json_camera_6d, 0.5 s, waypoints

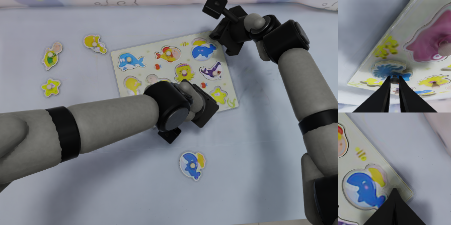R 121 -208 645, -50 -12 86, 45 -88 14, 0. L 73 -36 611, 22 -19 96, -77 -63 6, 12. Camera 620, 6 -14 -99
{"right": {"position": [0.121, -0.208, 0.645], "rotation": [-0.740, -0.460, -0.491, 0.454, -0.880, 0.141], "gripper": 0.000}, "left": {"position": [0.073, -0.036, 0.611], "rotation": [-0.597, 0.750, 0.285, -0.771, -0.635, 0.058], "gripper": 0.012}}

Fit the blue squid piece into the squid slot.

{"right": {"position": [0.121, -0.209, 0.645], "rotation": [-0.741, -0.457, -0.492, 0.448, -0.882, 0.145], "gripper": 0.000}, "left": {"position": [0.078, -0.038, 0.614], "rotation": [-0.597, 0.750, 0.284, -0.771, -0.635, 0.058], "gripper": 0.005}}
